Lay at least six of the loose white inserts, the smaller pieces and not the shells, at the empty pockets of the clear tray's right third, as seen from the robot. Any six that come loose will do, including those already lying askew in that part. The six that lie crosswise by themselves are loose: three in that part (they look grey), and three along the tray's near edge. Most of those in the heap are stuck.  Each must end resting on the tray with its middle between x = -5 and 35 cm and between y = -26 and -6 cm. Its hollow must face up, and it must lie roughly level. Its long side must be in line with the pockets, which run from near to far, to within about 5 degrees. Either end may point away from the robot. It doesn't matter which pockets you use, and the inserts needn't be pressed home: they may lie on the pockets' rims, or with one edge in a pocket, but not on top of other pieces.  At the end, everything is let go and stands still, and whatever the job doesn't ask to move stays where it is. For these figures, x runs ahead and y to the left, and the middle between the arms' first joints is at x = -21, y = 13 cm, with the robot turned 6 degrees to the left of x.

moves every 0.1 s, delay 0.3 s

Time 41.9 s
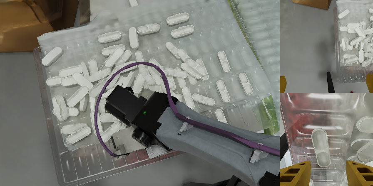C572 R507673273507600503462500592040 L429604275486591538596502529093

R496509491495494500500
R496507490495495500500
R497507490495496500500
R498507490495496500500
R498507490494496500500
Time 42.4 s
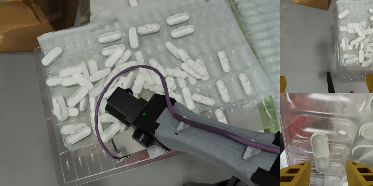C572 R507676273507600503457500590040 L429604275486591538596502529093

R499506491495496500500
R499503493496497500500
R499501496
R499500498
hold
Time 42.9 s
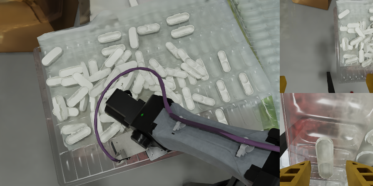C572 R507677271507600500454503589040 L429604275486591538596502529093

hold
hold
hold
R500499501501501500474
R500499501501501500474
R500499501501500500486
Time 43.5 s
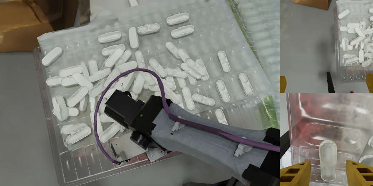C572 R506677270506600499453504588040 L429604275486591538596502529093

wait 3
R501491501501504499507
R501482501501507499500
R506474502501515499500
R511468504502521499500
R519470505502526498500
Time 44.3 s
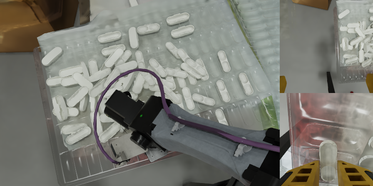C572 R506677270507600498454504589018 L429604275486591538596502529093

R526475506502529497500
R532481508501530496500
R535484508502530496500
R538486508502530496500
R541488507502529496500
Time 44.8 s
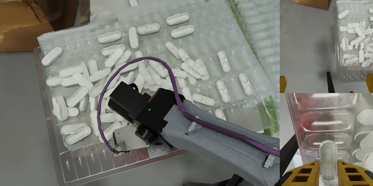C572 R509669272506600498476503597018 L429604275486591538596502529093

R545490506501529495500
R547492505501528495500
R546493505501528495500
R546494504501527495500
R546496504501527495500
